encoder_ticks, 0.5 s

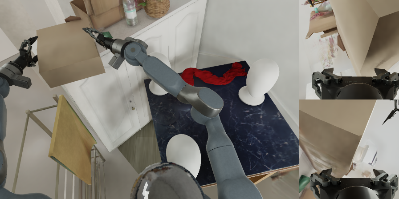R joints 33 89 -41 41 -36 11 -13, 838 198 546, 73 68 -6, -24 33 91, 100. L joints 116 43 -69 -44 -8 -34 -8, 825 440 546, 93 -36 -13, 1 37 -93, 100. Camera -8 8 1117, 58 -4 -82, -17 -98 -8
2421,3056,1578,2519,1643,2171,1903,100,3373,2539,1261,1550,1952,1663,1959,100

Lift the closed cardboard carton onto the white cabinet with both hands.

2417,3064,1579,2533,1646,2176,1920,95,3386,2540,1224,1537,1967,1650,1950,95
